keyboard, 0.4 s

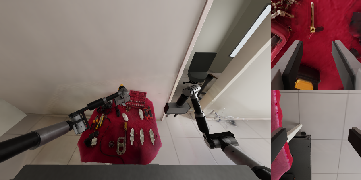R 301 577 356, 0 100 9, 100 0 0, 59. L -144 668 546, -12 97 19, -88 -1 -48, 28. Base. Camera 719, 0 63 77, 100 0 0

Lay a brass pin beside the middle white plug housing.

L> d2 f1 s1 x1
